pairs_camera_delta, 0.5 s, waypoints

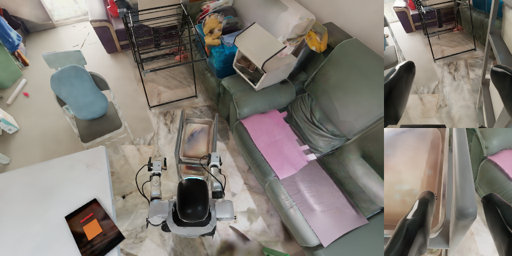R 134 170 1256, 8 -52 85, 100 8 -4, 44. L -209 192 1262, -3 -73 68, 99 6 12, 72. Camera 1941, 1 -53 -84

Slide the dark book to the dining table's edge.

R: position x=+2 y=+24 z=-34 rotation rx=+0.0 ry=+0.2 rz=+0.4 grip=+1 | L: position x=+0 y=+0 z=+0
